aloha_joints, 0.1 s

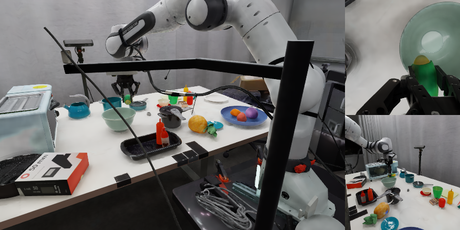R joints 25 39 -3 -79 1 118 51, 670 280 149, -2 -1 -100, 48 88 -2, 36. Camera -338 570 485, 82 -44 -38, -48 -88 0
[0.439, 0.681, -0.057, -1.375, 0.026, 2.052, 0.891, 0.41]

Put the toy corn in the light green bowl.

[0.483, 0.699, -0.049, -1.382, 0.026, 2.099, 0.956, 0.00]
